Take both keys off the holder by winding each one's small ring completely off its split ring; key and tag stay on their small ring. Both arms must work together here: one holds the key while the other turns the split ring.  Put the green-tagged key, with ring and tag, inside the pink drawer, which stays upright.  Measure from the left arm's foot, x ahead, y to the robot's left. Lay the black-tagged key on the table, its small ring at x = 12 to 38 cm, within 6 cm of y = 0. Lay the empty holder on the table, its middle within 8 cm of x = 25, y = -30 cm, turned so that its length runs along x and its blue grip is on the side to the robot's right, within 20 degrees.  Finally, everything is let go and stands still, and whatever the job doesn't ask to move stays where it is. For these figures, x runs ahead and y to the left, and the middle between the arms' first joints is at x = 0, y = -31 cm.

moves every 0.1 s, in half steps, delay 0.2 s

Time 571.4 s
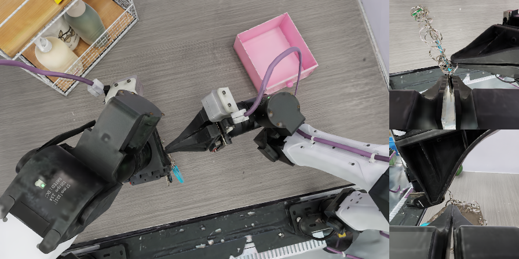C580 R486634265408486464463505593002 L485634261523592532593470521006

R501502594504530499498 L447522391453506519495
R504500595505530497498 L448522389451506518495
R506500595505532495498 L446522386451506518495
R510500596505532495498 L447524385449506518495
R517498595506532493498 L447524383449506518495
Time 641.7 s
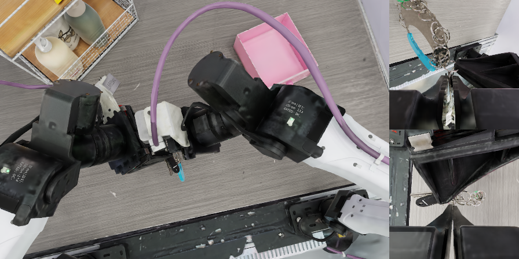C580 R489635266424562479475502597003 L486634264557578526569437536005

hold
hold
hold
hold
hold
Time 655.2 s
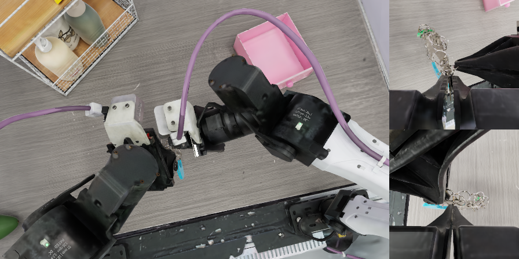C580 R489637267417551479477502597002 L488636264529572563592460504005

R496496499
R496496499
R496496499
R496496499
R496496499
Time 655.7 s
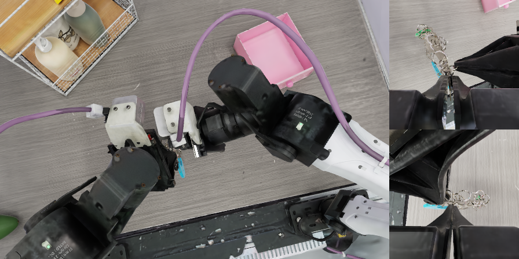C580 R489637267417552479476501597002 L488636264529571564592460503005

hold
hold
hold
hold
hold
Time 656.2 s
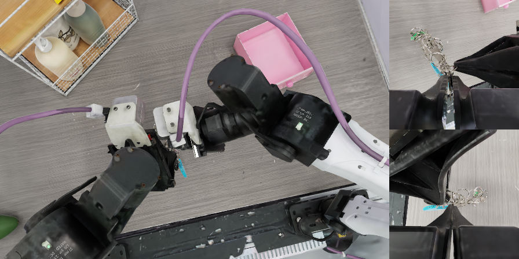C580 R489637267417552479476501597002 L488636264529571564592460503005

hold
hold
hold
hold
hold
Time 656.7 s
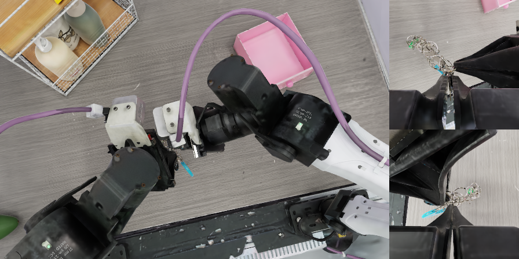C580 R489637267417552479476501597002 L488636264529571564592460503005

hold
hold
hold
hold
hold
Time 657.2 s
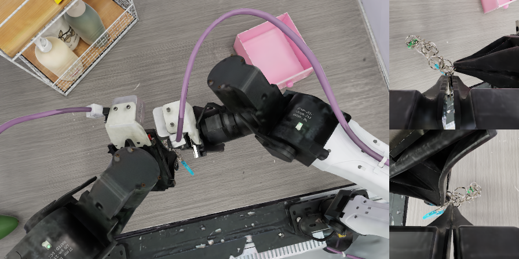C580 R489637267417552479476501597002 L488636264529571564592460503005

hold
hold
hold
hold
hold
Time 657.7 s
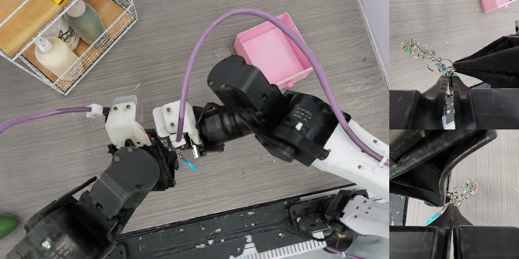C580 R489636266417551479476501597002 L488636264529571564592460503005

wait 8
R501500506502502498499 L501502496498504500496
R498500512504504499499 L506504491496506497496
R496500518506506499499 L507506487495508497496
R497498522508508500499 L510508484493508496496
R496496528510510500499 L512508480493510496496
R495494534512512501499 L513508476491512496496
R494492540514512503499 L516510473489514496496
R493490543516514503499 L517512469487514495496
R493490543516514503499 L517512469487514495496
R493490542516512503499 L517512469487514495496
R493490542516512503499 L517510469489514496496
R493490542516512503499 L517510469489514496496
R492490539516512503499 L517510469489514496496
R492490539518512504499 L517510469489514496496
R492490539518512504499 L517510469489514496496
R493490542518512504499 L516510471489514496496
R494490540516512503499 L516510471489514496496
R492488539516512503499 L516508471489514496496
